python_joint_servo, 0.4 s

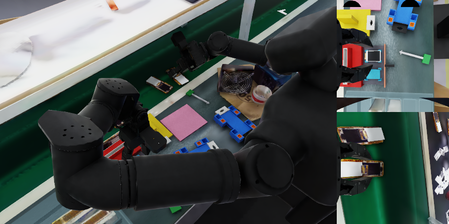R joints -44 -28 42 -80 -92 44 -60, 612 -186 10, 53 -7 -85, -13 -99 0, 52. L joints 61 123 44 -111 -18 -36 -58, 349 256 65, 2 0 -100, 1 100 0, 53. Camera -56 497 862, 47 -44 -77, -69 -73 0
right.servo_j([-0.771, -0.497, 0.740, -1.391, -1.609, 0.762, -1.051])
right.gripper.move(0.052)
left.servo_j([1.071, 2.152, 0.772, -1.939, -0.307, -0.621, -1.014])
left.gripper.move(0.053)

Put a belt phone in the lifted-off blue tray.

right.servo_j([-0.760, -0.509, 0.735, -1.423, -1.627, 0.763, -1.069])
right.gripper.move(0.039)
